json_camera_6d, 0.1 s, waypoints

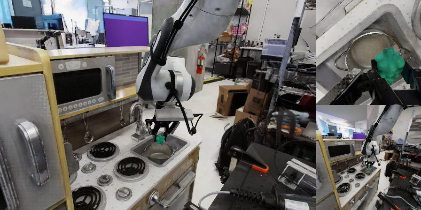R 7 141 789, -14 89 43, -95 0 -30, 41. Camera 492, 4 -93 -36
{"arm": {"position": [0.007, 0.141, 0.789], "rotation": [0.269, 0.454, -0.849, -0.953, 0.000, -0.302], "gripper": 0.041}}

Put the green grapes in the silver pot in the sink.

{"arm": {"position": [0.014, 0.133, 0.803], "rotation": [0.344, 0.447, -0.826, -0.929, 0.034, -0.369], "gripper": 0.000}}
